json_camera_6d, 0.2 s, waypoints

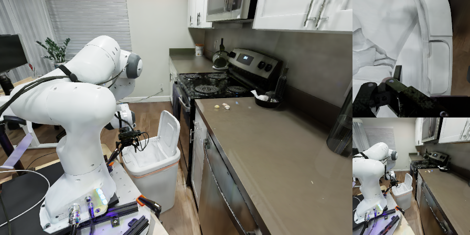R -319 249 1153, 7 97 24, -87 17 -45, 87. Camera 458, 0 -88 -47
{"arm": {"position": [-0.319, 0.249, 1.153], "rotation": [0.480, 0.181, -0.858, -0.874, 0.175, -0.453], "gripper": 0.087}}

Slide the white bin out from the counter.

{"arm": {"position": [-0.333, 0.267, 1.154], "rotation": [0.486, 0.145, -0.862, -0.870, 0.169, -0.463], "gripper": 0.087}}
